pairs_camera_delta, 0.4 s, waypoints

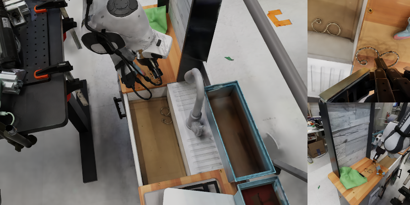R 8 -105 896, 24 35 91, -43 -80 42, 3. Camera 941, -1 -45 -89

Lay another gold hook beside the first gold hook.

position x=-4 y=-28 z=+13 rotation rx=+1.1 ry=+1.0 rz=-2.3 grip=-3
